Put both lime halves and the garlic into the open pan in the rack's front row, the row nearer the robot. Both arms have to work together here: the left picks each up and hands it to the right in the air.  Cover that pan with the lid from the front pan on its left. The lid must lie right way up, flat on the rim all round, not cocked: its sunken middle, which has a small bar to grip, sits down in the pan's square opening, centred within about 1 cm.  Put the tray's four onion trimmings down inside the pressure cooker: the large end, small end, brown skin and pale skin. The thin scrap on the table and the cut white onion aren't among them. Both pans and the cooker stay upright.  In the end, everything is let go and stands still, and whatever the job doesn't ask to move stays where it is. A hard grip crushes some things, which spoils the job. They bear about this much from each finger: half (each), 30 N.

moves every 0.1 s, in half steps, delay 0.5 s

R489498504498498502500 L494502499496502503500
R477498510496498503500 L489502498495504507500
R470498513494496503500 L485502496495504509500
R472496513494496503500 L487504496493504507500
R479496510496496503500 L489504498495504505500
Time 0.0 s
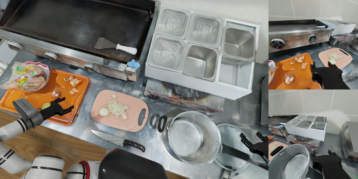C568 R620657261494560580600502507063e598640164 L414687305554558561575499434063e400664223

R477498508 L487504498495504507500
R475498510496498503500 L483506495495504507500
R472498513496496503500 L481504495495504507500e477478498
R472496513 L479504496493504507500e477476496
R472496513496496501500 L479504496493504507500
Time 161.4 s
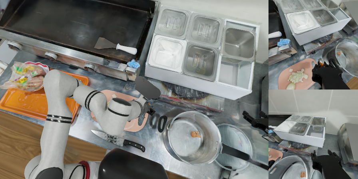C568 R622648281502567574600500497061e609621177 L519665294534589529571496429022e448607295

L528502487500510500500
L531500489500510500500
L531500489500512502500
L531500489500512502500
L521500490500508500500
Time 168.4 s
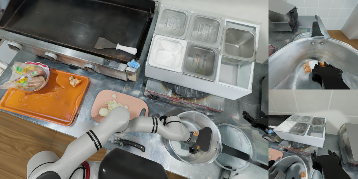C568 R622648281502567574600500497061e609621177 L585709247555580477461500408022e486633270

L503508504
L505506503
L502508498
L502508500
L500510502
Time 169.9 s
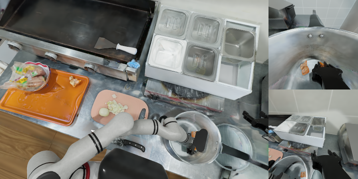C568 R622648281502567574600500497061e609621177 L585717246556579474458500409022e488635267

hold
hold
hold
hold
L500500502500502500515
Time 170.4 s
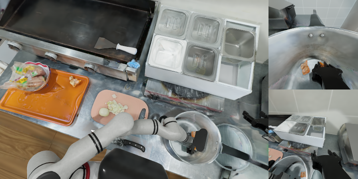C568 R622648281502567574600500497061e609621177 L585717246556579475458500409022e488635267

L500500502500502500515
L501500494498500500511
L499502492
hold
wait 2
L498456500502506500500
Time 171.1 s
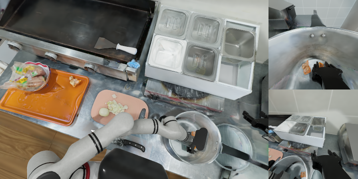C568 R622648281502567574600500497061e609621177 L585717247556579475458501409035e488635267

L496412503504512499500
L485400521510524496500
L470412525514532498500
L458422528514534500500
L454422528514536498500
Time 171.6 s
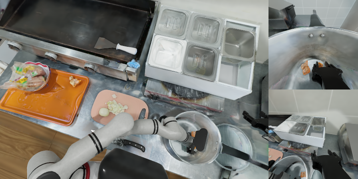C568 R622648281502567574600500497061e609621177 L585716246555579474457500410036e488634267

L447424532514534498500
L445426534512534498500
L441432537512534500500
L439434535514534500500
L437436535514536498500
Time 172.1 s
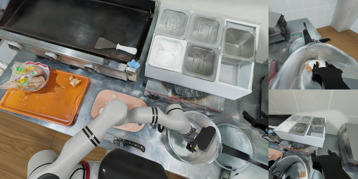C568 R622648281502567574600500497061e609621177 L578695249549581468435509425036e485622276

L435438538514534500500
L432444540512534500500
L430448539512536500500
L449466531508524501500
L469480520506514501500
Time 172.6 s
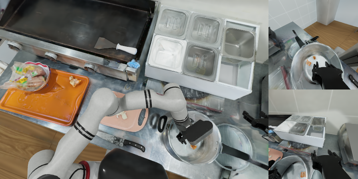C568 R622648281502567574600500497061e609621177 L562678257538585463414517452036e479611282

L476488514504510499500
L476486514504510499500
L474486515504510501500
L476488514504510501500
L482490513504508499500
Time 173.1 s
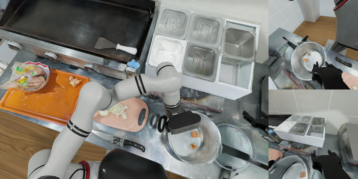C568 R622648281502567574600500497061e609621177 L547667265527588462404521480036e475603284

L480492514504508499500
L476492514504510499500
L474494517504510501500
L474494517504510501500
L475494519504510501500
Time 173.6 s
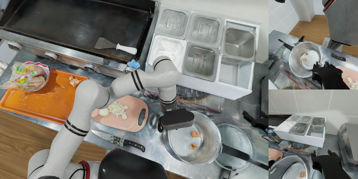C568 R622648281502567574600500497061e609621177 L541664268523590463403521490036e473601285

L473494519504510501500
L476496516504508501500
L476498516504508501500
L473500519504510501500
L471500519504510501500
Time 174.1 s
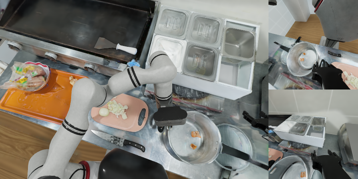C568 R622648281502567574600500497061e609621177 L535663271519591463402521500036e471600285

L473502519504508501500
L472502517504508501500
L471500517504510501500
L471500519505510503500
L482500513504504501500
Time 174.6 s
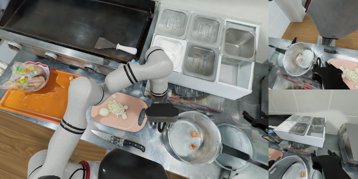C568 R622648281502567574600500497061e609621177 L529662274515592464403520510036e469599286

L482502513504504501500e491506506
L476504514504508501500
L472506515505510503500
L474504515504510501500
L472504517504508501500
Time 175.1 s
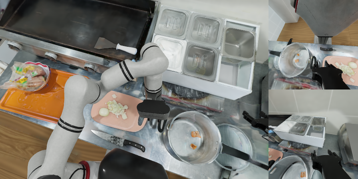C568 R622648281502567574600500497061e609621177 L522662278511593466404518519036e467598288

L471504517504508501500
L471504517505508503500
L476504514503506504500
L476504514502506502500
L474506517504508501500
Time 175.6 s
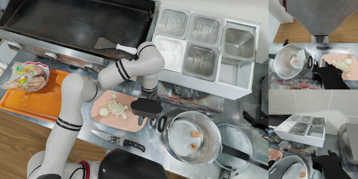C568 R622648281502567574600500497061e609621177 L516663280507594468405517528036e464599289

L471506517507508503500
L472506515505508503500
L470506515504508501500
L470508515504508501500e476486504
L471506517504508501500e478484502
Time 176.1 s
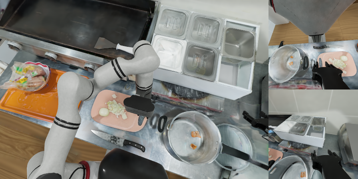C568 R622648281502567574600500497061e609621177 L510664283503595469408515535036e461599290

L478502514504506501500
L478504512504508501500
L474506513505510503500
L470506515505508503500
L470506513504508501500
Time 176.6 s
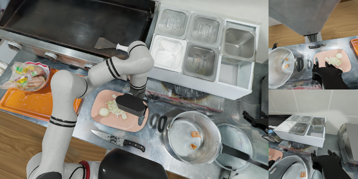C568 R622648281502567574600500497061e609621177 L503666286499596473411512544036e456599292

L470506515506508501500
L472506515506508501500
L472506515505508503500
L478504512504506501500
L476504512504506501500e482486499
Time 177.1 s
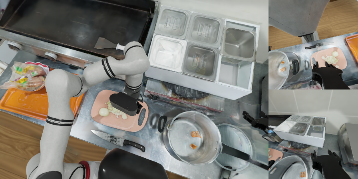C568 R622648281502567574600500497061e609621177 L497667288495597476415509551036e453598293

L474504513504508501500e479484497
L472504513507508503500
L473504511504508501500
L472506515504510501500
L470506515506508501500
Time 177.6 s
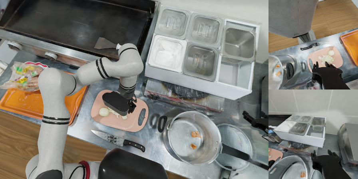C568 R622648281502567574600500497061e609621177 L490669291492598480419506558036e448598293

L472506513507508503500
L480504512504506501500
L480504512504506501526
L474504513504508501526
L472504513504510501516
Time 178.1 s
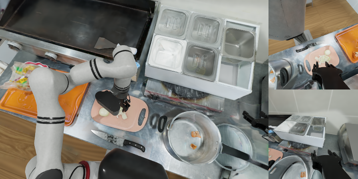C568 R622648281502567574600500497061e609621177 L483670293489598484424502565036e443596294

L472504515506508501500
L472506515506508501500
L472506515504510501500
L472504515504508501500
L480502512504504501500
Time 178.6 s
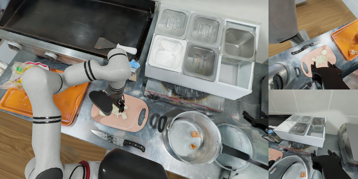C568 R622648281502567574600500497061e609621177 L477672295486598488430499571060e438596294

L480504512504506501500
L476506512504510501500
L472504515504510501500
L474504515504508501500
L472506515506508501500
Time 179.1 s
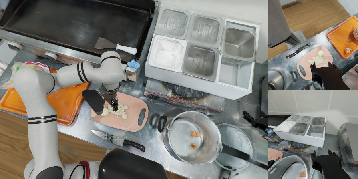C568 R622648281502567574600500497061e609621177 L471673298484598493436496576061e433595293

L472506515506510501500
L472504515505510503500
L480502512502506502500
L480504512502506502500
L476506514504508501500
